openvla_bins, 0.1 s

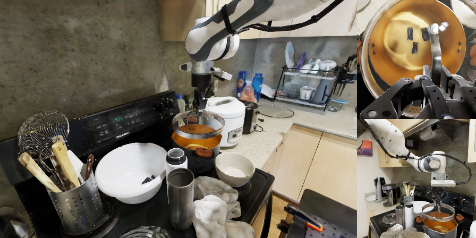R 87 -28 737, 0 89 46, 12 45 -88, 14. Camera 542, -2 -91 -42

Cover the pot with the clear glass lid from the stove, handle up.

128 130 129 128 128 128 1
